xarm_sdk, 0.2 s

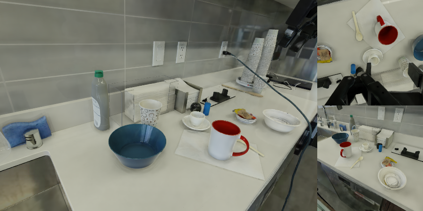R 355 -51 366, 27 11 -96, 16 97 16, 65. Camera 220 506 393, 67 -61 -43, -64 -76 8
arm.set_servo_cartesian([355.0, -51.5, 365.6, 170.8, 14.3, 168.4])
arm.set_gripper_position(633)

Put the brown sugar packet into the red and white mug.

arm.set_servo_cartesian([375.0, -88.5, 329.0, 173.3, 13.0, 169.6])
arm.set_gripper_position(499)
